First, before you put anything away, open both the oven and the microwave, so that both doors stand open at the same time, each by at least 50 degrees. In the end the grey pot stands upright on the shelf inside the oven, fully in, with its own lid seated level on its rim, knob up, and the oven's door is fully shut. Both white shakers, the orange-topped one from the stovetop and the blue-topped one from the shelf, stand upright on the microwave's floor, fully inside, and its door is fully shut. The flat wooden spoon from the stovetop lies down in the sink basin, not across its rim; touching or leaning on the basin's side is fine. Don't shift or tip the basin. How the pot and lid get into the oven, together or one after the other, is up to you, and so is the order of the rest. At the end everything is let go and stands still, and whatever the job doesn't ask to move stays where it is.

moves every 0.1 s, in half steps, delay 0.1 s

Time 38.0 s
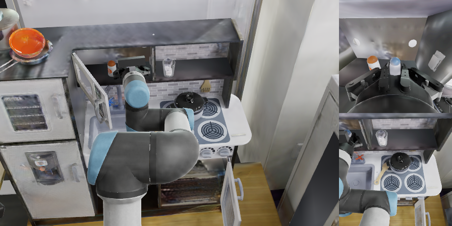C545 R465717529482534592598500519033

R502498500500500500515
R508474468
R513448434
R519428402
R521426396
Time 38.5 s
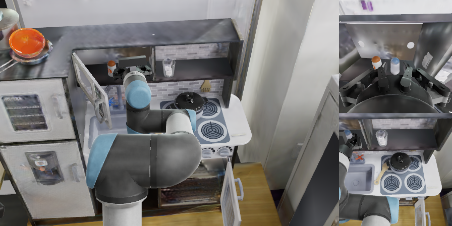C545 R467712522482534592598500519051

R522424392
R523424394
R523424394
R523424394
R523422396
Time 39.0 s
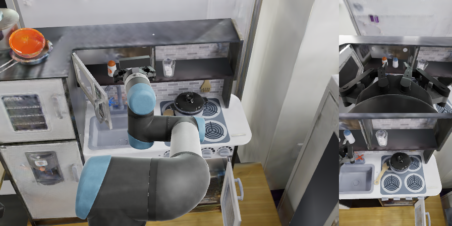C545 R471694498482534592598500519051

R521422396
R513450434
R508480470
hold
R502504500
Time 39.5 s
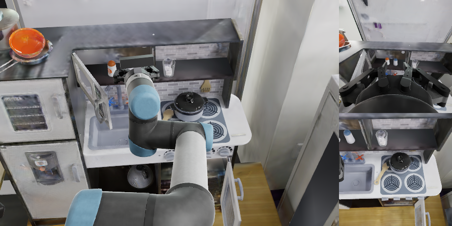C545 R474682483482534592598500519051

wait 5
R482496484500502500500
R437486441498506500500
R388470382498508500500
R364458328498512500500
R375456306500512500500
R407462315502512500500
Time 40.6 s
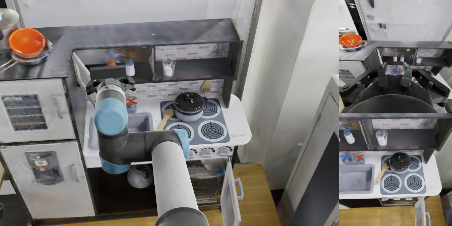C545 R456678461488536593599500513051

R446474369502506500500
R477486436
R494496484
hold
hold
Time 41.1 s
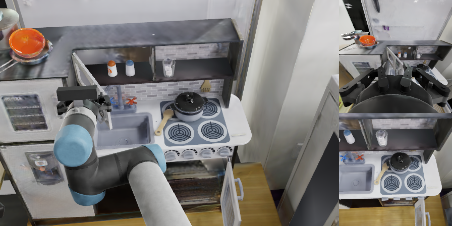C545 R447673441491535593600499510051

hold
R492516508500502500500
R476560528500506500500
R455616549500512502500
R443654553500514502500
R443656539500514500500
R460618521500510498500
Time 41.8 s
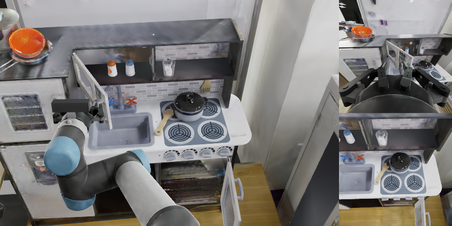C545 R439693448497534594600500503051

R480560506
R494518500
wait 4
R510502506
R520502514500496500500
R528500518
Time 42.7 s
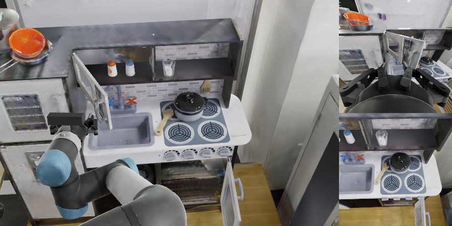C545 R436704450501534594600500499051

R528498518500494500500
R524496514
R524496514500494500500
R526494516
R530494518502494502500
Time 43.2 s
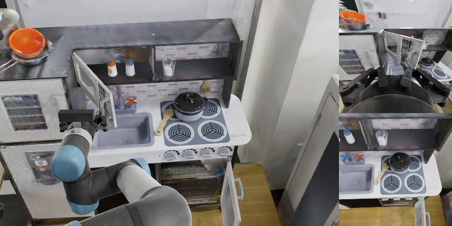C545 R441705454497535594600499504051

R530494518502496502500
R524494514
R524494514500496500500
R526494516500494500500
R530494518502492500500
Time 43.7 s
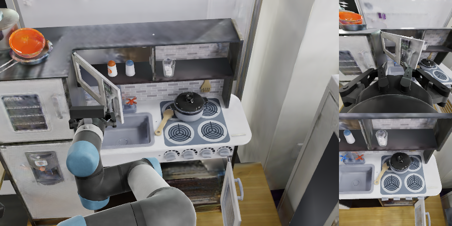C545 R447705457493535593600500507051

R530496520502492500500
R530496518502492500500
R530496520500492500500
R520494512
R520494514500496500500
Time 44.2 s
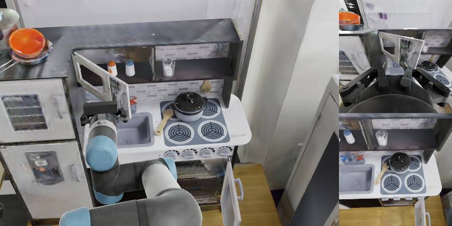C545 R453705461487535593599500513051

R520494516502494500500
R528494524502492500500
R526494524502492500500
R526496524500494500500
R526496526500492500500
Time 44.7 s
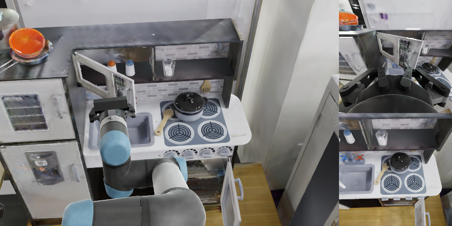C545 R457705465482534592598500519051

R518496518
R518498520500494498500
R518498522500496498500
R524498530500494500500
R522498530502492500500
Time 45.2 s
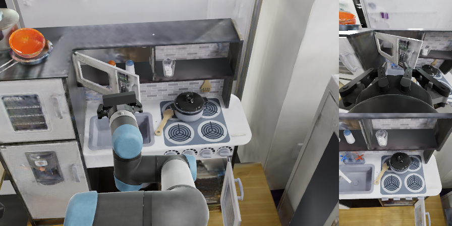C545 R461704470478535591597500523051

R522498530502492500500
R522498528502492500500
R516496520
R514498522500494500500
R514498526
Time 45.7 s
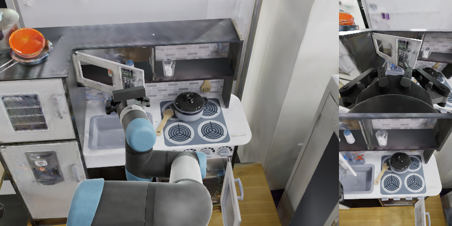C545 R465705475473534590596500529051

R520498532500492500500
R520498532500492500500
R520498532500492500500
R518498532500494500500
R516498532500492500500
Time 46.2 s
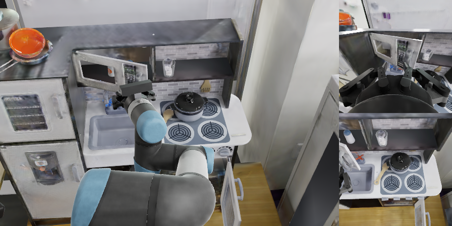C545 R469705481468534588594500534051

R516498532500492500500
R516498534502492500500
R516498534502494500500
R514498534500492498500
R514498532500492498500
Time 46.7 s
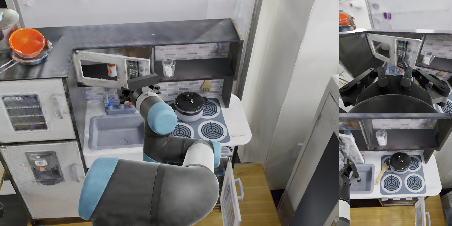C545 R471705488463534586592500540051

R514498534500492500500
R512498534502492500500
R511498536500492500500
R510498534500492500500
R513498536500494500500
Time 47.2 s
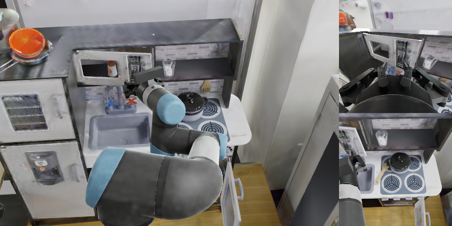C545 R473704495457534583589500546051

R512498534500494500500
R508498528500494500500
R506498520
R506500516
R506500514
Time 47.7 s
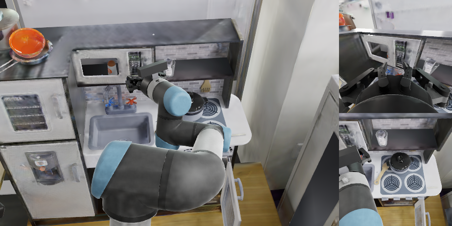C545 R474704500453535581587501550051

R504500512
R502498510
R506476478
R509454446
R517442432502498500534
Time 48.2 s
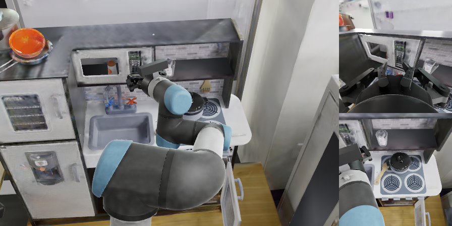C545 R475703499453535581587501549051

R525448444502498500534
R520468470502500500534
R512484486500502498521
R502496500500500498509
R502496500
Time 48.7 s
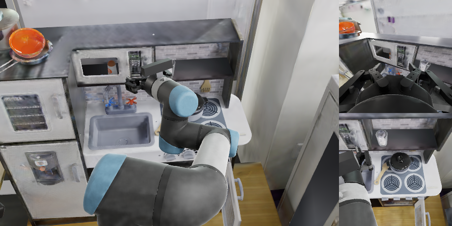C545 R478696491453535581587500550085

R500494500
R504496500
R502496500
hold
hold
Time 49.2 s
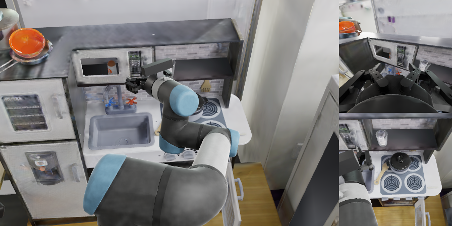C545 R478695491453535581587500550085

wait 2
R502504504500502500500
R506518514500508498500
R514538528498518494500
R521558540496526490500
R527572546494532486500
R531582546494536486500
R533584542496540484500
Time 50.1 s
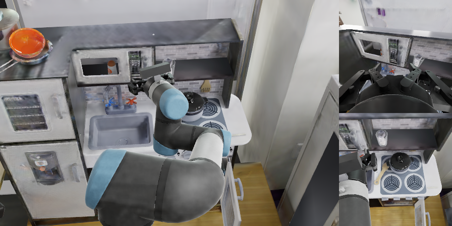C545 R483705498470539587594495534085

R533582536496542486500
R530574526498540486500
R528566518500538488500
R522556510500532488500
R516544506500524492500
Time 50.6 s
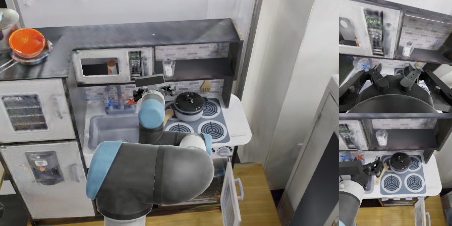C545 R490720504503542591599484504085

R508530502500514496500
R502518502500506498500
R498510500
R498508500
R498508500
